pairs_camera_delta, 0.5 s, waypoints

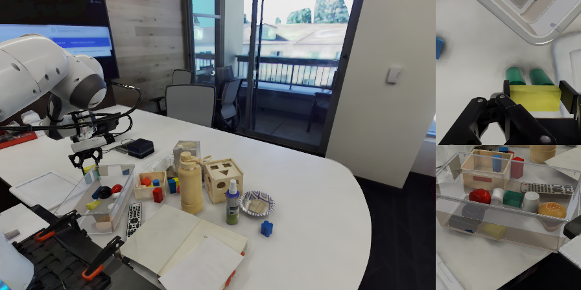R -627 118 1087, 0 90 44, -73 30 -62, 61. Camera 653, -1 -90 -44

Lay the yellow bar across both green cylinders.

position x=+1 y=-8 z=+1 rotation rx=-0.1 ry=+0.0 rz=-0.1 grip=-40
